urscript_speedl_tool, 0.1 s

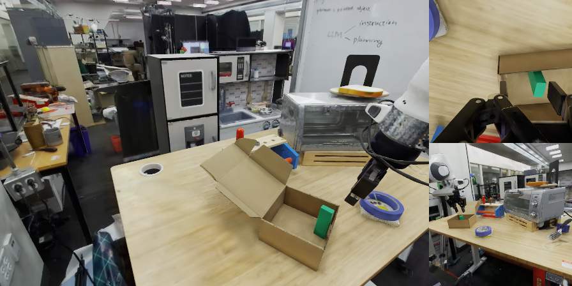R 330 331 400, -16 97 16, -69 1 -72, 48. Camera 475, 0 44 90, 100 0 0

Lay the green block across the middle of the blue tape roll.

speedl(in_tool([-0.014, 0.036, 0.008, 0.01, -0.01, 0.05]), a=5)
rq_move(110)
